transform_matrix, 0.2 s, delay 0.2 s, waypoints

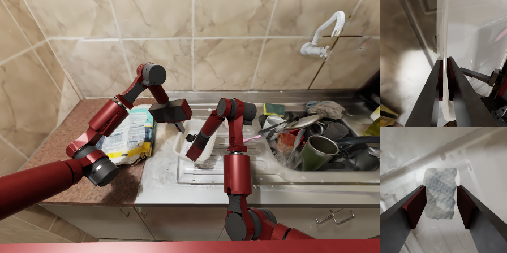R 522 -15 17, 15 31 -94, 90 -44 0, 41. L 605 33 65, -5 -38 -92, -31 -87 38, 5. Base. Head 0 45. Camera 96 -2 586, 71 0 -70, -1 -100 0
right matrix: 0.411 0.898 0.155 0.522 0.844 -0.439 0.308 -0.015 0.344 0.004 -0.939 0.017; gripper: 0.041
left matrix: 0.950 -0.308 -0.045 0.605 -0.301 -0.874 -0.382 0.033 0.078 0.377 -0.923 0.065; gripper: 0.005
base: 0.000 0.000 0.000
head: 0.000 0.783

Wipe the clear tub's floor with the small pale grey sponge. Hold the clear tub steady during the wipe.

right matrix: 0.410 0.900 0.145 0.522 0.846 -0.435 0.307 -0.014 0.340 -0.004 -0.941 0.027; gripper: 0.030
left matrix: 0.952 -0.304 -0.042 0.605 -0.296 -0.875 -0.382 0.033 0.079 0.376 -0.923 0.066; gripper: 0.000
